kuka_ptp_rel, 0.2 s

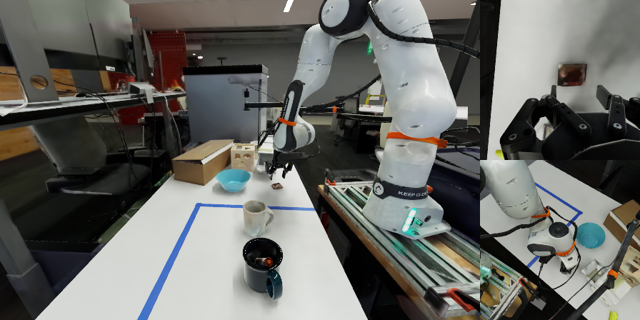R joints -42 25 -10 -147 8 181 19, 263 -389 56, 4 -17 -98, 98 21 0, 68. Camera 498 482 496, -5 -93 -36, -100 6 -1

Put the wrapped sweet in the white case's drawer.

PTP_REL {A1 -0.09, A2 -0.05, A3 -0.02, A4 -0.07, A5 -0.46, A6 0.01, A7 0.34}
GRIP(68.2)
